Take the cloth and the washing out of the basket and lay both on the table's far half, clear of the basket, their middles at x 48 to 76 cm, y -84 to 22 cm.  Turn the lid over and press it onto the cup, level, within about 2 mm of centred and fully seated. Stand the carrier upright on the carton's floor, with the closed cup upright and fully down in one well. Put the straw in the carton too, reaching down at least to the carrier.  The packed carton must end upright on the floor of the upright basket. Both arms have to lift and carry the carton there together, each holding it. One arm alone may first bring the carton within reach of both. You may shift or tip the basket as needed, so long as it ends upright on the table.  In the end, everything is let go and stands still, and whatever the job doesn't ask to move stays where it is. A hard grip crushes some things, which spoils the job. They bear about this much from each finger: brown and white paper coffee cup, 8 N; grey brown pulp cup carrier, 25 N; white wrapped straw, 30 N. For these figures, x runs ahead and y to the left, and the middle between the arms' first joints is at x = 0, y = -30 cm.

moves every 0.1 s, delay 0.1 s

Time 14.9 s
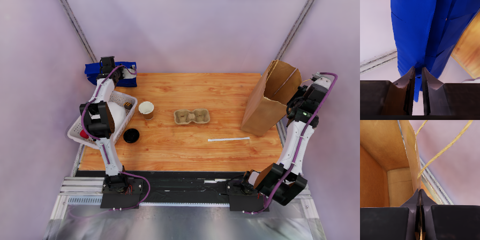C559 R631664377547539579584506447002 L402691449488558581510582443011

L516476543517507504491
L516468538517507504491
L516474533515507504491
L516482528511507504491
L515483527511507504491
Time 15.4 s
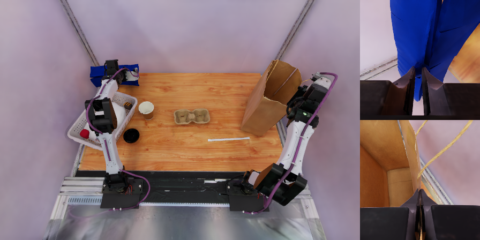C559 R631664377547539579584506447002 L403701455490559580510581442011

L513488524509507504491
L512487521509506504491
L512483519509506504491
L511476519510506504491
L512480517509506504491
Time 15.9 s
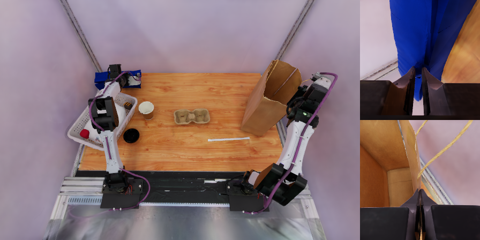C559 R631664377547539579584506447002 L404714456492564576509577437010

L512485516507506503491
L512490515506506503491
L512493513505505502491
L512494512504505502491
L512497511503505502491
